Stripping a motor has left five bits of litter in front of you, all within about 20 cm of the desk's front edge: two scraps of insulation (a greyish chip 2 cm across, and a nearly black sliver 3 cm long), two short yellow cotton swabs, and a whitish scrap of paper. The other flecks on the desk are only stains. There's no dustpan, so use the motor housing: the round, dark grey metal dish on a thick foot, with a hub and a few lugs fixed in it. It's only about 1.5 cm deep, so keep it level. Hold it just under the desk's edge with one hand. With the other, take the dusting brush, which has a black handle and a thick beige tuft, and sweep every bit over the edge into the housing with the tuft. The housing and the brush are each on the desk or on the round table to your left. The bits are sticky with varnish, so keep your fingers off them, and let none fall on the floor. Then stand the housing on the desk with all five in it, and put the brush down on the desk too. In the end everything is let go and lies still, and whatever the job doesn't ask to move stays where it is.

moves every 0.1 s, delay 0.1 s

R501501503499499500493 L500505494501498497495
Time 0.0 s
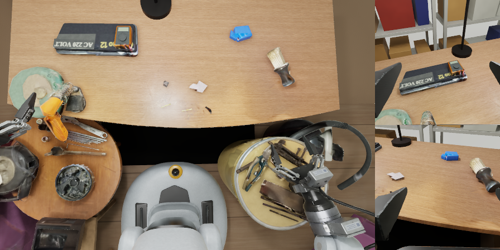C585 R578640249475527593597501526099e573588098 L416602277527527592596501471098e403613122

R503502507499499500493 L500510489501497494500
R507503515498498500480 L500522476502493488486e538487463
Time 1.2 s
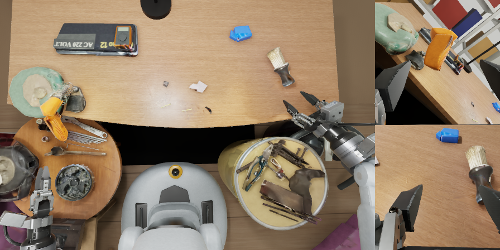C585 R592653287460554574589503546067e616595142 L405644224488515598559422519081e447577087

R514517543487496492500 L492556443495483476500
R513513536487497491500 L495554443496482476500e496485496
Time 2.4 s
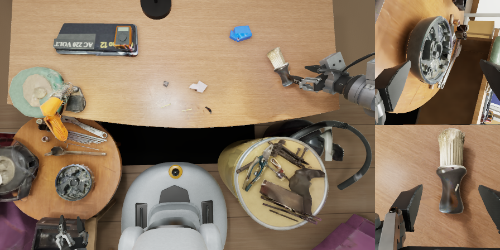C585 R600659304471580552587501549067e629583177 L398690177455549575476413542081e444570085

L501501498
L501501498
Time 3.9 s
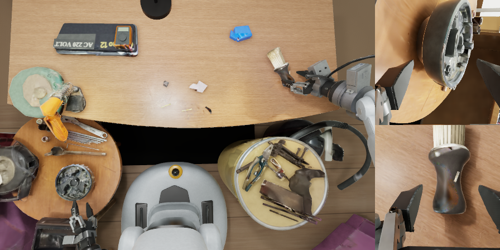C585 R602675307471580552588500548066e626589181 L400705186456550575475413543074e433586090

R494515508500500500495 L492509513e467512509
R495513508 L495507513
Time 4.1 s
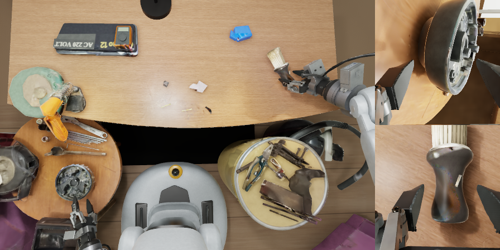C585 R601678308471580552588501548062e624591183 L397707189456550575476413543074e429589092

R497507504500500500460e499499507 L499505508501500500460
R498503501500500500460e503494504 L498502503501500500460e485504505
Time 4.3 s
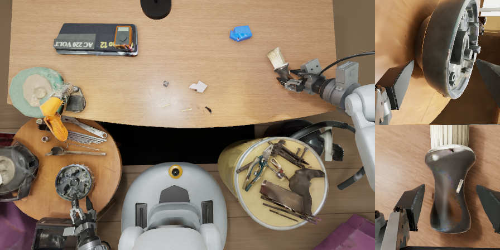C585 R600680310471580553588501548051e624592184 L397708191456549575476413543063e426590093

R501501500500500499460 L499502501500500500460e485501503
R499501500500500500464 L500502502499501500460
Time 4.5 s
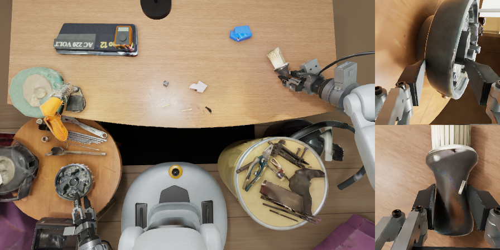C585 R600680310471580553588500547037e624591185 L397708190456549576476413542047e424590094

R499501499500500500464 L500502501500500500460
R499500499500500500464 L500502501500500500460
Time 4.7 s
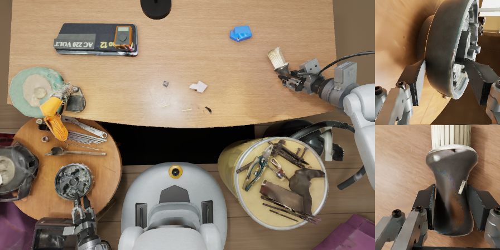C585 R600680310472580553588500547037e624591185 L397708191456549576476413542047e424590094

hold
hold
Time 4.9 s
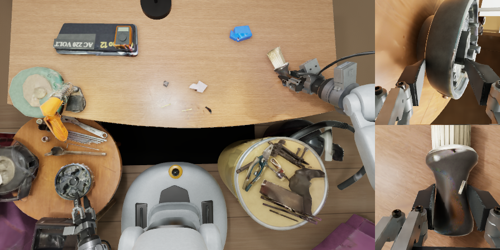C585 R600680310471580553588500548037e624591184 L397708191456548576476413542047e424590094

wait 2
R500496500 L500498501
R500491500 L500494501
R501481501 L500487501
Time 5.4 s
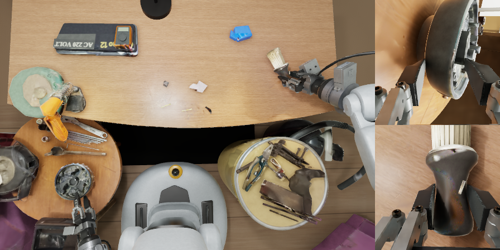C585 R600679309471580552588501547037e625590184 L398708190456549575476413543047e423589094

R501474502 L499481502e485485497
R500477503 L498481505e483487498
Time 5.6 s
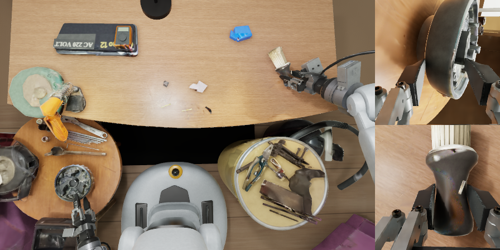C585 R601674309472580552588500547037e626588184 L397705189456550574476413544047e421587093

R498483502e507485502 L500485506
R498491501e505489503 L502491505
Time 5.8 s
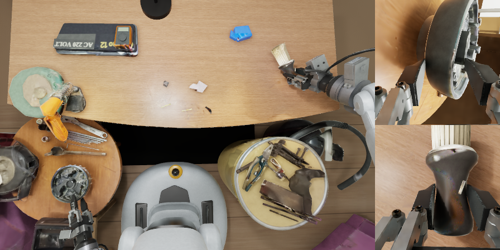C585 R600670309471580552588501547037e627585183 L397702190456550575476413543047e419585093

R501496501 L500495504
L499497504
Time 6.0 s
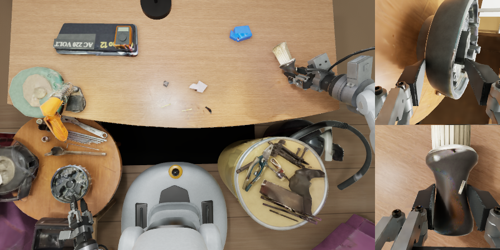C585 R600670309471580552588501547037e628584184 L397702190456549575476413543047e419584093

L499498503
L500497503
L500498503
L500498502
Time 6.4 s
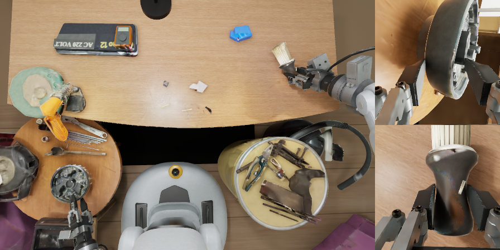C585 R600670309471580552588500547037e628584184 L397701190456549575476413543047e419584093

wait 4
R495500502501497499490 L502499503500501500490
R489499504502495498490 L505498505500503500490
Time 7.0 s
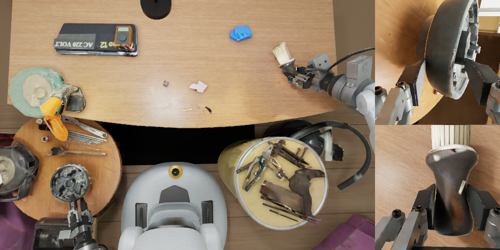C585 R600670310472580553587499549037e628584184 L398701191456549576476413543047e419584093

R477499507505491495490 L511496508501506500490
R467499509508487493490 L516495510501508500490
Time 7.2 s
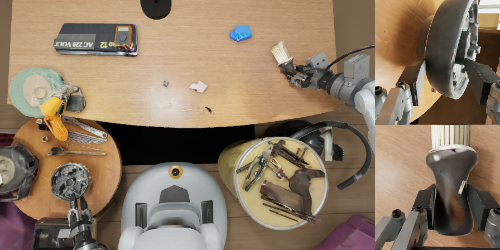C585 R597669311472580554584494554037e627585185 L399700193459548578478412543047e417584093

R454498512510482491490 L522494515502511501490
R449498514512480489490 L526492518502513501490
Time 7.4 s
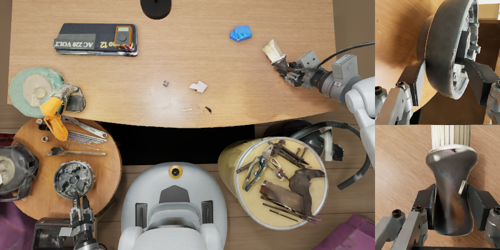C585 R589669314471578556576483563037e626586187 L404699195465547581483412544047e415584094

R444497515513479489490 L528494520501515500490
R444497513512478488490 L529495521501516499490
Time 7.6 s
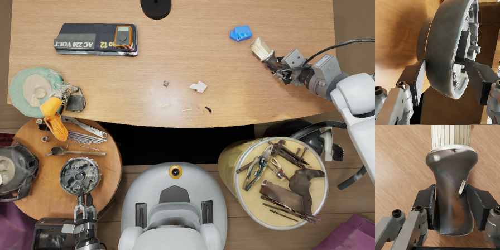C585 R579669318469575558563470571037e624588190 L410697199474546585488411545047e411583095

R444496513512479488490 L529496520501516499490
R445496512513479489490 L529498518500517500490
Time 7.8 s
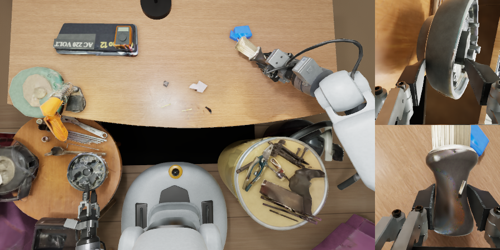C585 R568668322468573560548458577037e622591194 L416696203485546588493411545047e406583098

R446498510513479489490 L529499517500517500490
R448498510513479488490 L528500517500516499490
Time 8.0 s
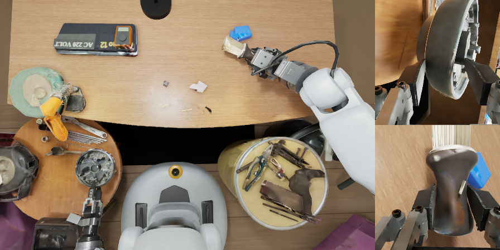C585 R558667325464570562531447579037e620592198 L422696207496546589499411546047e401584100

R449497509513479488490 L528501516500516499490
R451497508513479488490 L528501515500517500490
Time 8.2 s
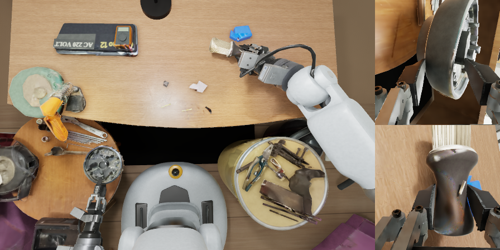C585 R547666327461568563513437576037e617594202 L428696210507546589504411546047e396584104

R453497507513479489490 L528501515500517500490
R455496506513478489490e484509517 L527501515500516500490e485506515
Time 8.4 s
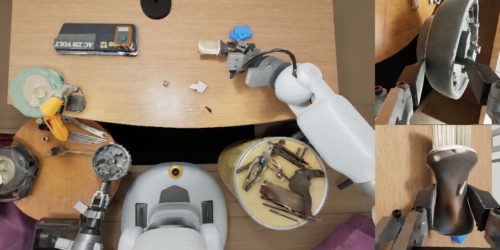C585 R537665329457565563495429570037e614595206 L434697212518546587510411545047e392586107

R459496504512478489490e485507515 L527500514500516500490e486507515
R461496504512479490490 L527501514500516499490
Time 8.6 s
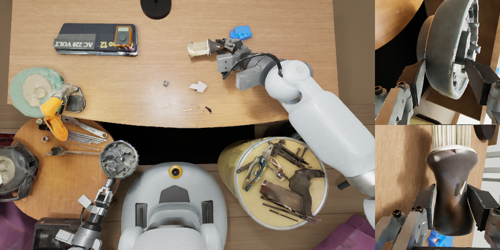C585 R528664330452564561477424561037e612596210 L440697215528546584516411543047e389587111

R463495504512479490490 L526501514500517499490
R464495501512478490490 L526501513500517500490
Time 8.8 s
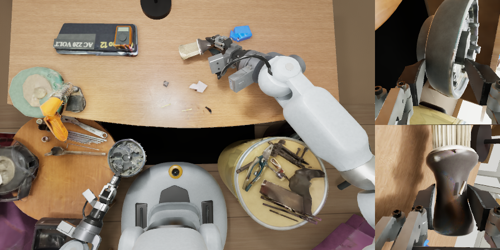C585 R521663331448562558462422549037e609596214 L446697218539546580520411541047e385588115

R466494500512477491490 L526501512500517501490
R468494499511478491490 L527500512500516500490
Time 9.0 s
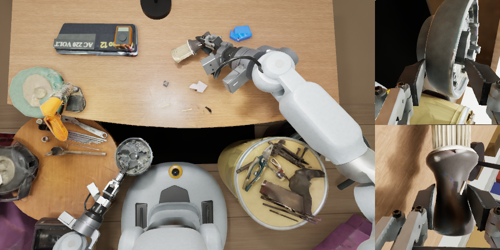C585 R511661331441561553446422530037e606595219 L453697220551546573527411538047e381590121

R470494499510478490490 L526498513501516499490e492512518
R470492498510477490490 L526498512501517500490
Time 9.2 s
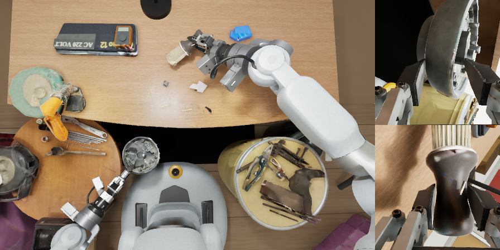C585 R506660331438562548438424519037e605593222 L457697222558545568530411534047e380592124

R473491497509476490490 L524500511500516501490
R475492496508476490490 L524500511500516500490
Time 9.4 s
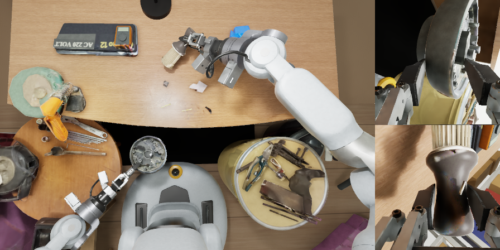C585 R500658330435564541430428501037e602591227 L462697223565546560535411530047e379595128

R477491496508477490490 L525498510500516499490
R478491495507477490490 L522499510500515500490
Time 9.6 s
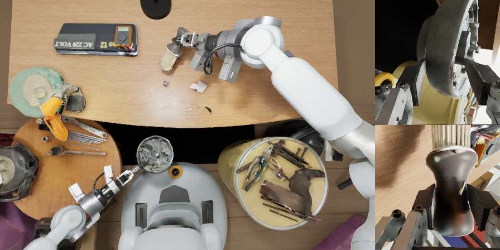C585 R495656329433567533426434484037e599588232 L468696225573545552537411526047e377597133

R480490494506476489490 L518499508500512501490
R481489494506476488490e478459533 L515499507500510501490
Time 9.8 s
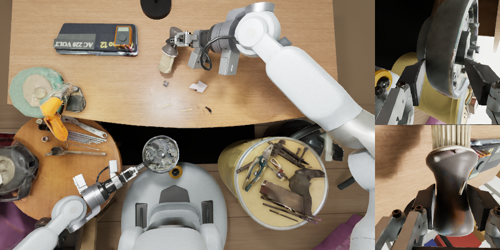C585 R490655327434571523426441468037e595583238 L473696226577546545540411522047e377600137

R484495496505479490490e478450533 L511499504500507500490
R490503497505482490490 L507499505500504500490
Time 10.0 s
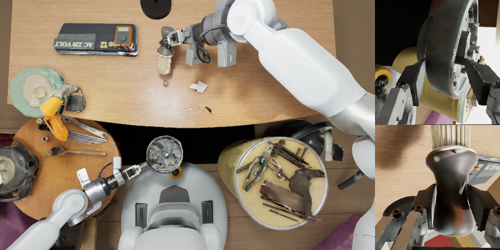C585 R485652325435574515429447453037e590575244 L475695227579546540541411519047e377601140

R498517499502491493490 L503502501
R499523500e487490508 L502501501
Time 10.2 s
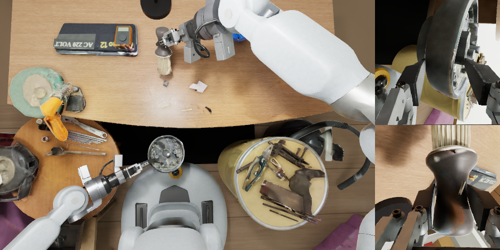C585 R484654325438578511430452447037e587570248 L476695228580546539542411519047e377602141

R501523501e491491506
R504521501
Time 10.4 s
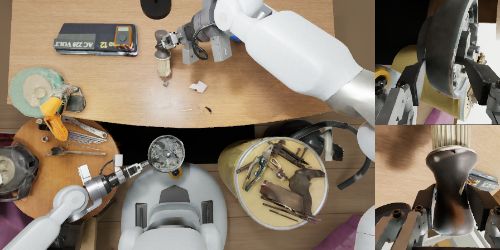C585 R484659324439578511430452447037e585569249 L476695227580546539542411519047e377602141

R501510502
R500504501
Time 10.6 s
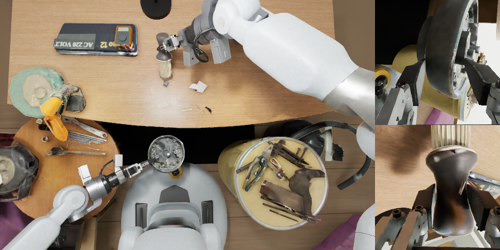C585 R484661325439578511430452447037e584568250 L476695228580546539542411519047e377602141

hold
hold
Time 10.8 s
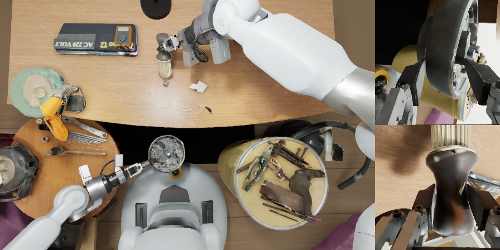C585 R484662325439578511430452447037e584569250 L476695228580546539542411519047e377602141

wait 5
R500502494 L499500507
R500504487 L498500514
R501503472 L496500527
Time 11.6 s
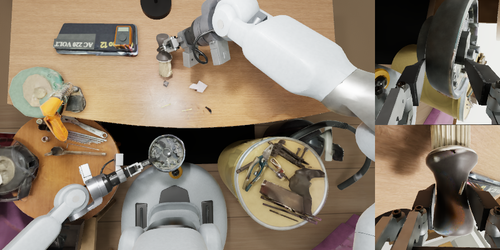C585 R485662323439578512429453447037e586569249 L476695230580546538542411519047e378604142

R500501460e522487492 L495500534
R499501453e523484492 L495499531
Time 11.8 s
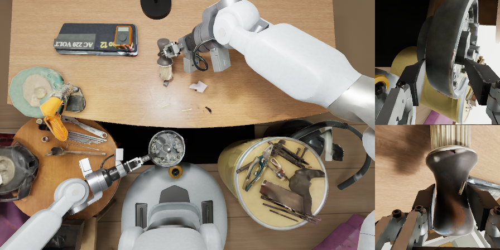C585 R485662317438578513429452448037e590567247 L476695236580546538542411520047e379606145

R501502451 L496500522e497505517
R501502451 L497501511e494499514
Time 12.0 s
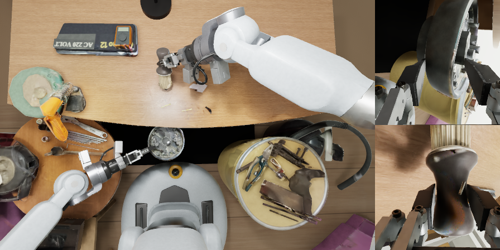C585 R485663309439578513429453447037e594565245 L476695241580546539541411520047e379608148

R499500451 L497501503
R499501450 L498501499
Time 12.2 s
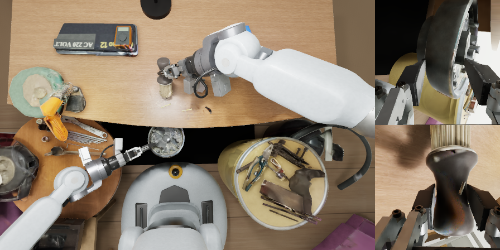C585 R485662298439578513429453447037e599565241 L475695242580546539542411519047e378608150

R500501450
R500501453e515497490 Le494496507
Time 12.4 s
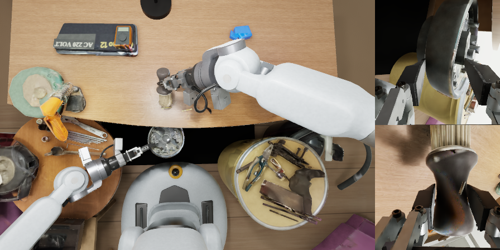C585 R485662292439578513429453447037e602565239 L475695242580546539542411519047e377607150

R500501456e513497491 Le493495508
R501501464
